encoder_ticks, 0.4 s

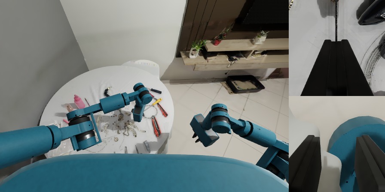R joints 133 -68 25 110 50 -106 -38, 342 -300 90, -1 -1 -100, -94 -35 1, 21. L joints -129 -112 155 -49 -27 86 -139, 500 30 50, 1 0 -100, 97 -23 1, 0. Torso joints 322. Base. Head 0 50. Camera 60 1 803, 64 0 -76, 1 -100 1
3559,1278,2328,3304,2616,842,1621,21,580,775,3814,1489,1746,3021,469,0,322,0,0,2048,2048,2617

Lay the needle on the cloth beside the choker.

3559,1278,2328,3304,2616,842,1621,20,581,794,3815,1460,1741,3029,496,0,322,0,0,2048,2048,2615
